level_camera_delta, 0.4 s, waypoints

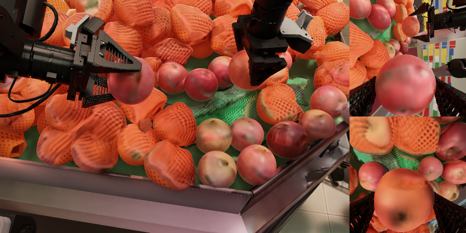R 144 389 446, -8 100 2, 15 3 -99, 88. L -93 325 345, 90 42 11, 44 -88 -17, 86. Camera 548, -3 78 63, 100 3 0

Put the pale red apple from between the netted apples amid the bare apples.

R480542494498505502490 L500500500500500500489
